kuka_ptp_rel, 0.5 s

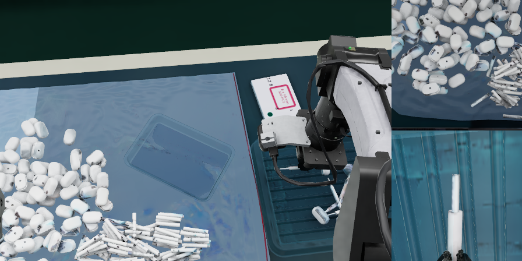R joints -10 127 105 -72 -5 -96, 409 -234 59, -6 11 -99, 99 -9 -7, 5. L joints 13 78 99 -85 6 11, 274 229 312, 45 0 -90, 0 -100 0, 94. Camera 55 -13 805, 51 -5 -86, -9 -100 0

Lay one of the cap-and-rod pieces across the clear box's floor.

R: PTP_REL {A1 5.78, A2 0.56, A3 1.11, A4 1.28, A5 -0.59, A6 26.39}
R: GRIP(0.0)
